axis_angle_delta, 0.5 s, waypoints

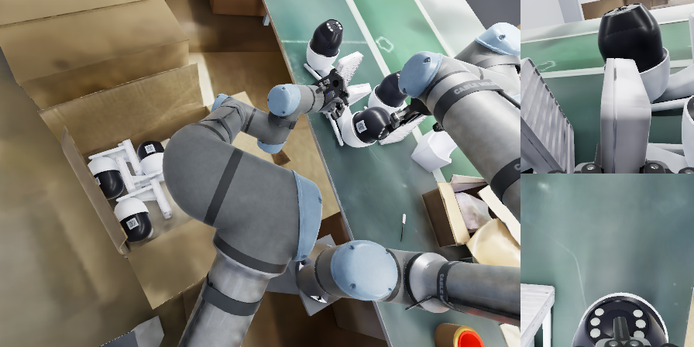R 278 -599 169, 0 0 -100, 4 100 0, 0. L 449 -567 93, 7 -92 -39, -99 -1 -16, 25. Camera 123 54 727, 25 -36 -90, -41 -88 24

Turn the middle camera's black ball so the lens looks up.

right position: 3.3 0.0 1.5; rotation: 0.40 -0.62 0.68 0.2
left position: -0.4 0.0 -0.9; rotation: 0.71 0.67 -0.22 1.0; gripper: 0.0
